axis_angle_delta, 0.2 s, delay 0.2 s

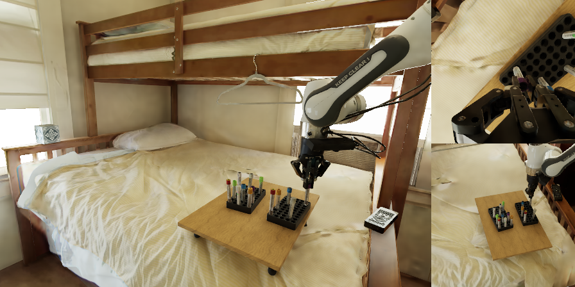R 498 -155 315, -1 -1 -100, 59 81 -2, 16. Camera 194 599 617, 69 -69 -22, -70 -71 3

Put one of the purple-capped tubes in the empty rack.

position: 0.2 0.0 0.0; rotation: 0.73 -0.32 0.61 1.4; gripper: 0.0
